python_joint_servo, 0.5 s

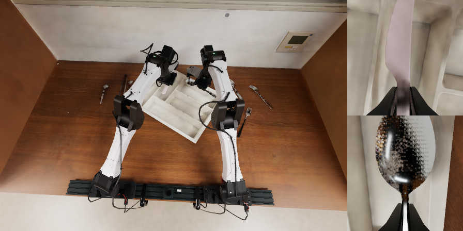R joints 11 154 158 -85 -5 -49, 527 -138 85, 14 11 -98, 85 -52 6, 6. L joints -23 151 154 -70 -1 1, 548 36 90, 33 -13 -94, -37 -93 0, 13. Camera -29 -22 819, 45 2 -89, 5 -100 0
right.servo_j([0.189, 2.683, 2.759, -1.480, -0.087, -0.847])
right.gripper.move(0.006)
left.servo_j([-0.394, 2.634, 2.680, -1.218, -0.010, 0.009])
left.gripper.move(0.013)

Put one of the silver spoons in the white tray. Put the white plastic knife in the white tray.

right.servo_j([0.189, 2.681, 2.747, -1.478, -0.081, -0.843])
right.gripper.move(0.000)
left.servo_j([-0.393, 2.640, 2.681, -1.216, -0.008, 0.010])
left.gripper.move(0.000)
